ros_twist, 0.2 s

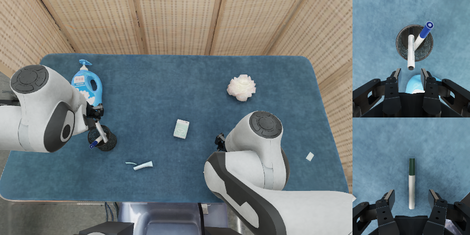R 351 -203 109, -2 2 -100, -77 -64 0, 56. L 444 286 177, 13 5 -99, -38 92 0, 34. Camera 201 -21 832, 37 1 -93, 5 -100 1

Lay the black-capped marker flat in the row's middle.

right_twist: {linear: {x: -0.002, y: 0.000, z: -0.001}, angular: {x: 0.00, y: 0.00, z: 0.00}}
right_gripper: {position: 0.056}
left_twist: {linear: {x: 0.002, y: 0.003, z: -0.058}, angular: {x: 0.00, y: -0.06, z: 0.00}}
left_gripper: {position: 0.034}
